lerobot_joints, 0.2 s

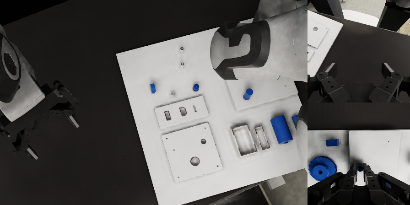R joints 22 17 -31 -146 21 158 27, 432 -352 45, -3 -2 -100, -99 16 3, 12. L joints -8 9 -3 -124 -12 106 115, 421 119 189, -46 -12 -88, -26 97 0, 85. Camera 168 33 1017, 28 -13 -95, -42 -91 0
{"right_j1.pos": 22.1, "right_j2.pos": 17.5, "right_j3.pos": -31.0, "right_j4.pos": -145.8, "right_j5.pos": 20.9, "right_j6.pos": 157.9, "right_j7.pos": 26.6, "right_grip.pos": 14, "left_j1.pos": -7.8, "left_j2.pos": 8.7, "left_j3.pos": -3.3, "left_j4.pos": -123.9, "left_j5.pos": -12.0, "left_j6.pos": 106.4, "left_j7.pos": 114.7, "left_grip.pos": 100}

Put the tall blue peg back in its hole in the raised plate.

{"right_j1.pos": 21.3, "right_j2.pos": 16.9, "right_j3.pos": -29.8, "right_j4.pos": -147.3, "right_j5.pos": 22.8, "right_j6.pos": 161.1, "right_j7.pos": 25.0, "right_grip.pos": 4, "left_j1.pos": -7.8, "left_j2.pos": 8.7, "left_j3.pos": -3.3, "left_j4.pos": -123.9, "left_j5.pos": -12.0, "left_j6.pos": 106.4, "left_j7.pos": 114.7, "left_grip.pos": 100}
